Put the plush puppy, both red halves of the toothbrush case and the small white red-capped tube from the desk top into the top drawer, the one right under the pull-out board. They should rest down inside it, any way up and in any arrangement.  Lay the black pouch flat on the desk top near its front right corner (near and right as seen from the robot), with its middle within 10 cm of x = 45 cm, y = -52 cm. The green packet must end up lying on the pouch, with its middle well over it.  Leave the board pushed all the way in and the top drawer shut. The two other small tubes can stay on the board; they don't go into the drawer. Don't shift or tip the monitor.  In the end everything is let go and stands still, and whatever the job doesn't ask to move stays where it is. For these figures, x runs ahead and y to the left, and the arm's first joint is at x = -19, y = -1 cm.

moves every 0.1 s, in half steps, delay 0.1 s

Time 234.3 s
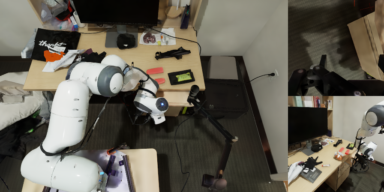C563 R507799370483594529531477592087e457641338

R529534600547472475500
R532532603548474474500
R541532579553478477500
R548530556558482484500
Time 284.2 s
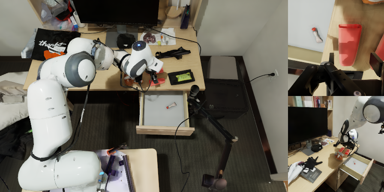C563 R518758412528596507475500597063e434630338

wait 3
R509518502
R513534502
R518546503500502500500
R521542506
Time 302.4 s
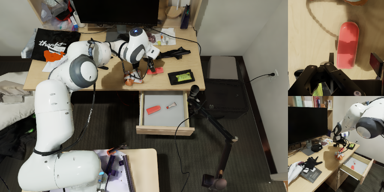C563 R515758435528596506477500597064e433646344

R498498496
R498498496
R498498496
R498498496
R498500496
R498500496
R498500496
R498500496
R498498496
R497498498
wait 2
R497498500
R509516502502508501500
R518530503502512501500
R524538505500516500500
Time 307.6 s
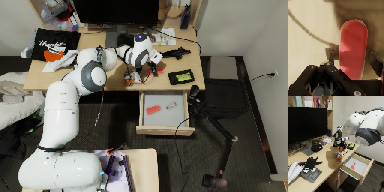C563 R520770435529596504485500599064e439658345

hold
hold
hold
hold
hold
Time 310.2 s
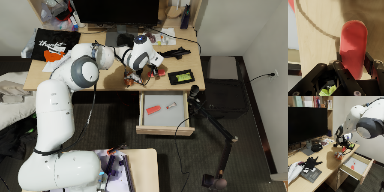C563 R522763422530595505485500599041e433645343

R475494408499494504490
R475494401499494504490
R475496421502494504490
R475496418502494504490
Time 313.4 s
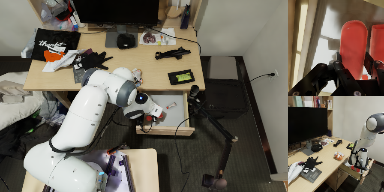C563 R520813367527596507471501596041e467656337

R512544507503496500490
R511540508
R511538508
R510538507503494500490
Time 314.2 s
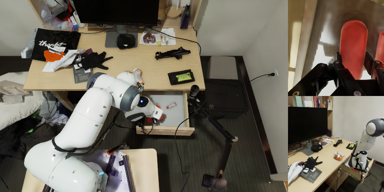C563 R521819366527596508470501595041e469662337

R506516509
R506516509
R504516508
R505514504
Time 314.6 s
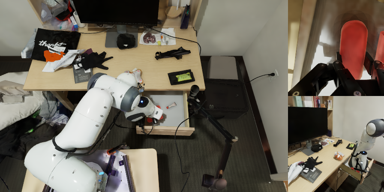C563 R521819367527596508469500595041e470663336

R504512501
R504506501
hold
hold
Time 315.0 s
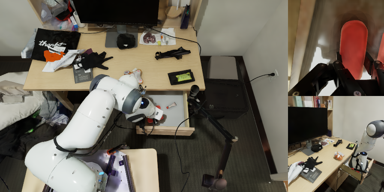C563 R522821367527596509468500595041e471665336

R496496502
R497498500
R497498498
hold
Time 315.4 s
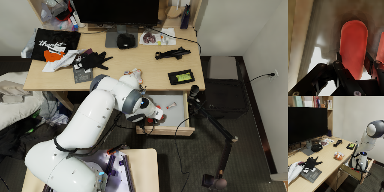C563 R522821368527596510468499595041e471665336

hold
hold
R498498499
R498498499
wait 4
R500498497
R500498497
R500498497
R500498497
R500496497498500499519
R501496498498502499519
R501496498498502499519
R501498498500502500512
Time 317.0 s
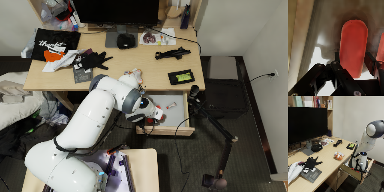C563 R522821367528596509468500595052e471665336

hold
hold
hold
hold
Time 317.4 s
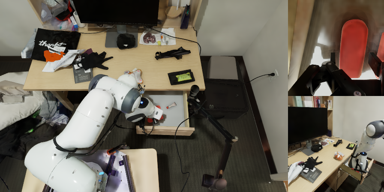C563 R522821367528596509468500595060e470665336

hold
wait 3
R484454501
R469408501
R455366513
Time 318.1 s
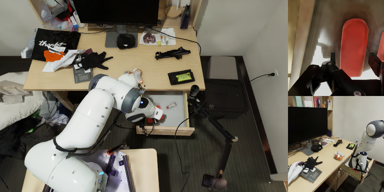C563 R522819367528596509469500595060e470662336

R442340526
R432330536
R426332534
R426338534496498502500
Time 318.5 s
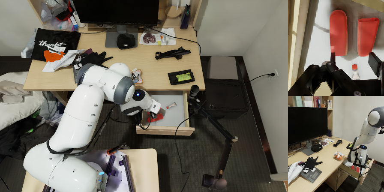C563 R516796373529595510469499595060e459642337

R426342534
R427348537498504499500
R426352541500508497500
R420362552499510494500
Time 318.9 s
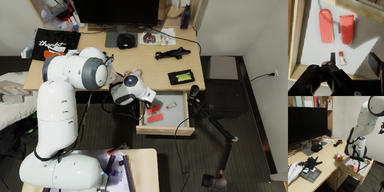C563 R507773380529595510471499596060e436626335

R417370563499510494500
R422400569499506494500
R433428572499502494500
R445450572496502495500
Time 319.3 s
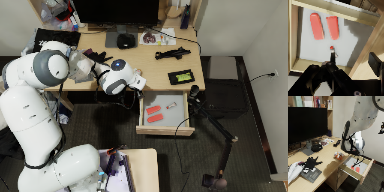C563 R495757388531595509475499597060e416618329

R468468559496500495500
R473480572496498495500
R470492585498498493500
R466498597498498493500
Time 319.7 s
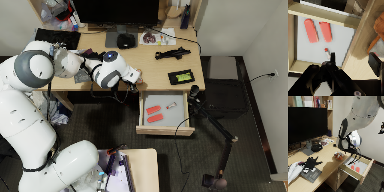C563 R487752394530595508477498597060e407618326

R471502591497496490500
R475506586497496490500
R479506577497494490500
R483506572497494490500
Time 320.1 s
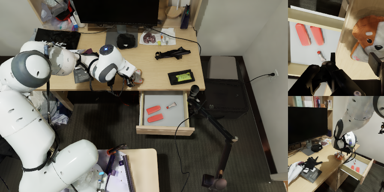C563 R481752404529595508478498598060e404622327

R485504566497494490500
R487504560497496490500
R489502554497496490500
R490502550496496492500
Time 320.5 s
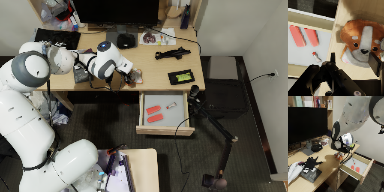C563 R478753409530595509478498598060e402625329

R492502547496494492500
R490502546496494492500
R490502546497494490500
R491502541497494490500
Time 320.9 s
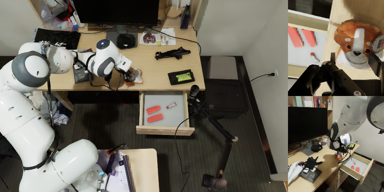C563 R477753412530595508478498598060e401626329

R495502536497494490500
R497500530496496492500
R499500527498496493500
R499500527498496493500
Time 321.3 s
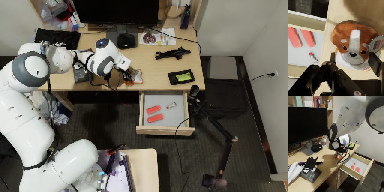C563 R477753413531595508479499598060e400628330

R499500527498494493500
R497500523498494493500
R498502516499496494500
R500502507
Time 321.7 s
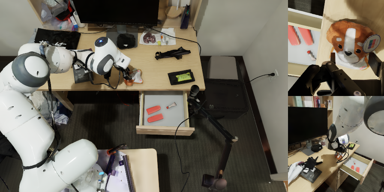C563 R476753416533594508476500597060e400629330

hold
hold
hold
hold
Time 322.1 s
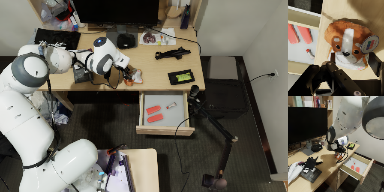C563 R476753417534594508476501597060e399631331

hold
hold
hold
hold
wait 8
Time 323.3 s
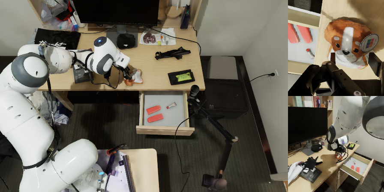C563 R477753417534594508476500597060e399630330

hold
hold
hold
hold
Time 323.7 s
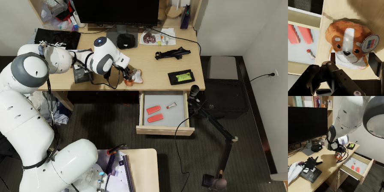C563 R476753416533594508476500597060e399630330

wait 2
R503500502
R503500502500500500528
R503500502500500500528
R502500504500500500525
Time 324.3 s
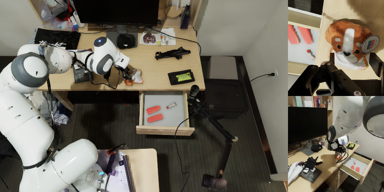C563 R476753416533594508476500597072e399630330

R500500503500500500515
R499500504500500500506
hold
hold
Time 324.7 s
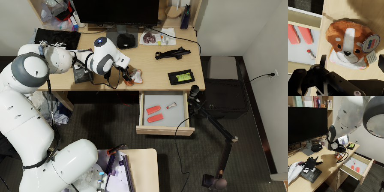C563 R476753416533594508476500597087e399630330

hold
hold
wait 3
R512530501
R520550503
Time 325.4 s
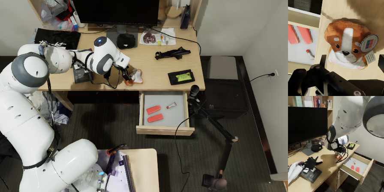C563 R476753417533594508476500597087e400630331

R528564503
R530552507
R530550510501502496500
R523544513504502495500
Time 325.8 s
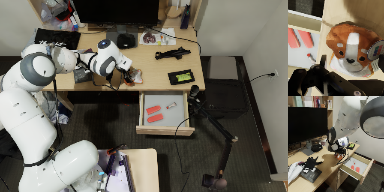C563 R479760416531595506477501597087e403633334

R519542515504502495500
R518540513504500495500
R519536512505500494500
R519534512505500494500
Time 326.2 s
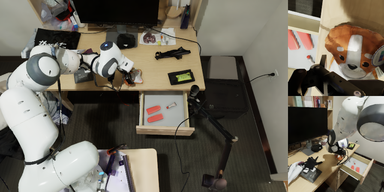C563 R480765416531595505478502598087e405636336

R520532510504500495500
R518530509504500495500
R517528511504500495500
R516524509504500495500
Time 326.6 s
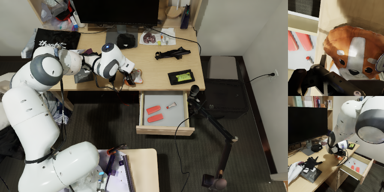C563 R481768417531595505478502598087e405639337

R513518510504500495500
R511514508505500494500
R510512507504500495500
R510512507504500495500
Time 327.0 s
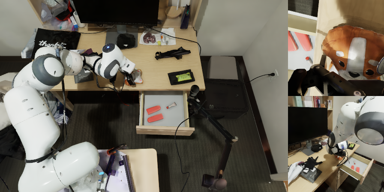C563 R482768417531595505478502598087e406640337

R511512506504500495500
R509510504504500495500
R508508503
R504502501
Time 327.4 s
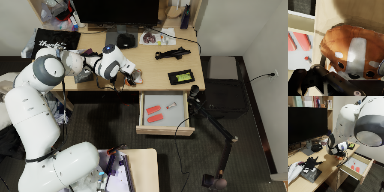C563 R483770418532594506479501598087e406641338

hold
R497494500
R497494500
R498494499
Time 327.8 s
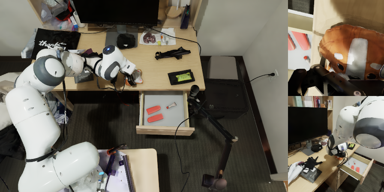C563 R483771418533594507478500598087e405643338

R500494497
R501494496
R501496496
R499498494
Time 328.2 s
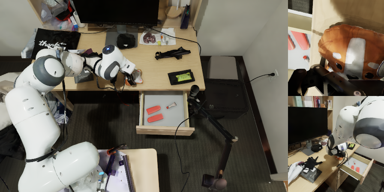C563 R483770418533594507478500598087e405643338

R499500494
R499500494
R499500494
R499500494
R499500494
R498498496
R497498498
hold
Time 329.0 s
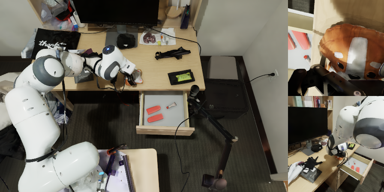C563 R483770418534594507478501598087e405642338

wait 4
R498498499500500500460
R498500499500500500460
R498500499500500500460
R498500499500500500460
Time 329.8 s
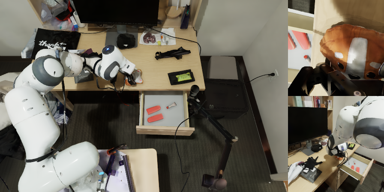C563 R483770418534594507478501598064e405642338

R498500499500500500460
R500500500500500500460
R500502500500500500460
R500502500500500500460
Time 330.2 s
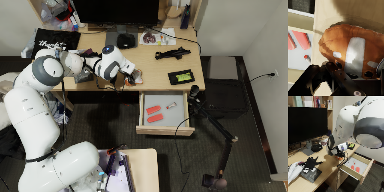C563 R483770418533594507478501598060e405642338

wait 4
R501478498
R504454495
R514446475
R523448457
R534462433
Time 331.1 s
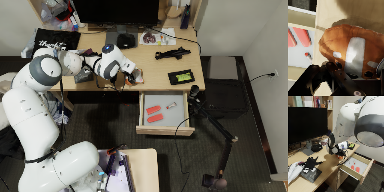C563 R485765416534594507479500598060e404639336

R542476419
R548482414
R538486436
R538488441
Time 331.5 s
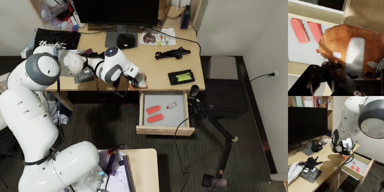C563 R490763405534594505480503598060e406633335

R538490441506498502490
R542490434506498502490
R534490448506498502490
R539492449506498502490
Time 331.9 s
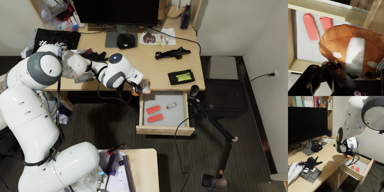C563 R496763394534594504480503598060e409629334

R543494450506496502490
R550498440507496500490
R544496456506498499490
R550504460506498499490
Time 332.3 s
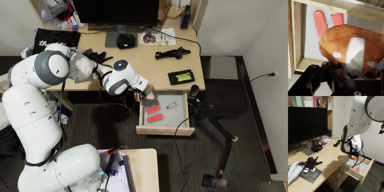C563 R503764383533594504479503598060e417625334

R555514467506498499490
R565524464506498499490
R558520474506498499490
R563528483506498499490
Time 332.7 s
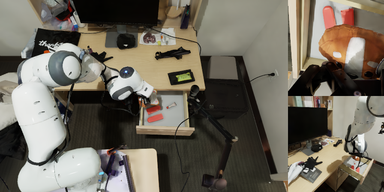C563 R509767376532595504479503598060e426623334

R568536494507498498490
R574548501507498498490
R565540507505498496490
R574552509504500495490
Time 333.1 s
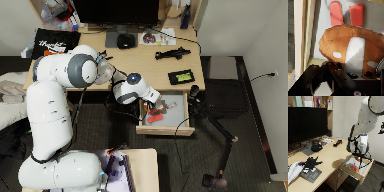C563 R516771372531595505479502598060e438625335

R578562509505500494490
R584576509503500492490
R572568507503500492490
R578572504503500492490
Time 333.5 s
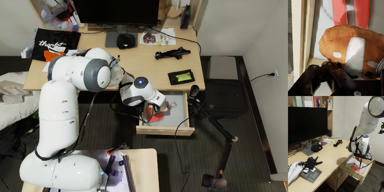C563 R525779370530595506479501598060e449631336

R580576508503500492490
R584582509503498492490
R574570509502498494490
R574576509502498494490
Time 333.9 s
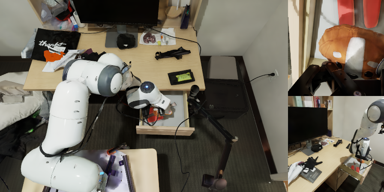C563 R533788369530595506479501598060e457639337

R576580510503498492490
R577590511503498492490
R567576511503498492490
R571582509502498494490
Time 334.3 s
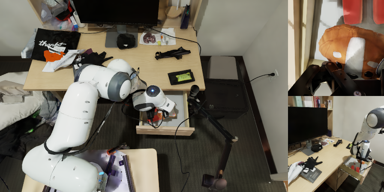C563 R540796368530595505479501598060e463648337

R573586510502498494490
R572590512504498495490
R563582510
R551580509
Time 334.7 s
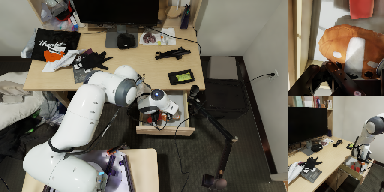C563 R547805368532595506479501598060e468658337

R542574512
R532570514
R528562513
R526556512
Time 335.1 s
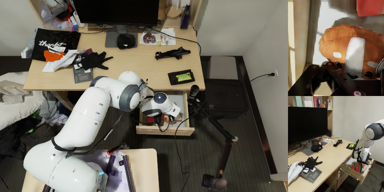C563 R551813368532594506478501598060e470666336

R524550508
R524544508
R524542505
R524540505
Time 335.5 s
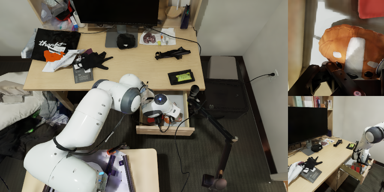C563 R552817369532594507478501598060e471670336

R523538503
R522534501
R519528502
R519522502
